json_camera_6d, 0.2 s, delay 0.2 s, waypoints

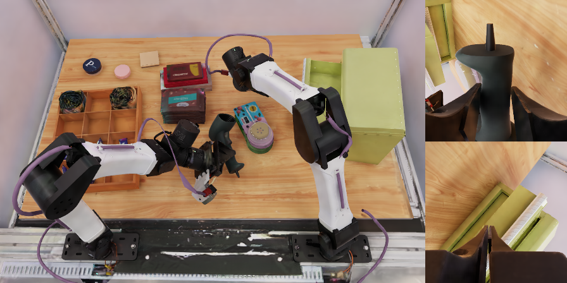R 204 -176 1019, 51 -17 84, 28 -89 -35, 2. L 42 44 958, 83 26 49, -55 49 67, 35. Camera 936, -3 -48 -88
{"right": {"position": [0.204, -0.176, 1.019], "rotation": [-0.812, -0.419, 0.407, 0.282, -0.891, -0.355], "gripper": 0.002}, "left": {"position": [0.042, 0.044, 0.958], "rotation": [0.069, 0.832, -0.551, -0.552, 0.491, 0.673], "gripper": 0.035}}

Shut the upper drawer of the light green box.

{"right": {"position": [0.214, -0.218, 1.025], "rotation": [-0.609, -0.698, 0.375, 0.302, -0.642, -0.705], "gripper": 0.002}, "left": {"position": [0.042, 0.044, 0.958], "rotation": [0.067, 0.833, -0.550, -0.550, 0.491, 0.676], "gripper": 0.000}}
